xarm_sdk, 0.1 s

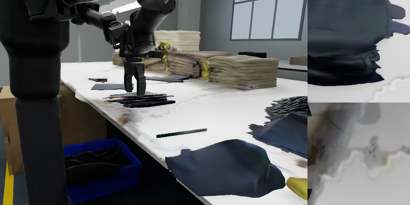R 315 -124 89, 0 0 -100, 0 -100 0, 94. L 429 99 138, 34 0 -94, -1 -100 0, 94. Camera -81 -972 300, 48 84 -24, 87 -49 1
right.set_servo_cartesian([314.7, -123.8, 89.4, 179.7, 0.0, -0.1])
right.set_gripper_position(850)
left.set_servo_cartesian([428.8, 98.6, 138.0, 179.9, -20.2, -0.4])
left.set_gripper_position(850)

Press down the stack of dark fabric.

finish()
